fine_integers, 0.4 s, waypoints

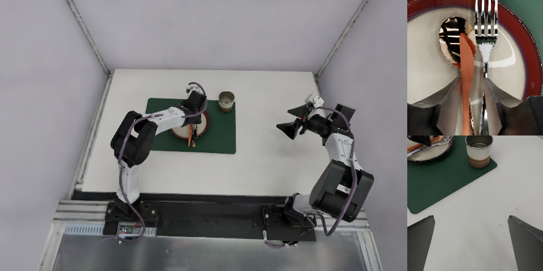R 337 -286 196, 59 78 -19, 79 -61 -2, 86. L 429 87 44, 66 -1 -75, 0 -100 1, 25. Camera -166 15 950, 49 2 -87, 3 -100 -1
33678,-28641,19583,-18519,-8987,-15161,8562,42913,8663,4428,29276,-10,11131,2499

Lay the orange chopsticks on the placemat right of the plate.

33663,-28634,19570,-18522,-8975,-15149,8660,42572,9203,3127,29503,20,11065,1832
